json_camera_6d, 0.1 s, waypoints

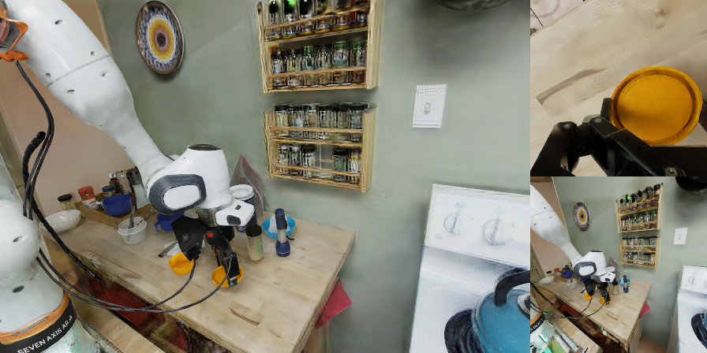R -98 257 705, 10 93 35, -46 -27 84, 80. Camera 540, -8 -93 -36
{"arm": {"position": [-0.098, 0.257, 0.705], "rotation": [-0.881, 0.247, -0.404, -0.463, -0.272, 0.844], "gripper": 0.080}}

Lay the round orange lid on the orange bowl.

{"arm": {"position": [-0.167, 0.226, 0.738], "rotation": [-0.798, 0.275, -0.536, -0.596, -0.238, 0.766], "gripper": 0.040}}
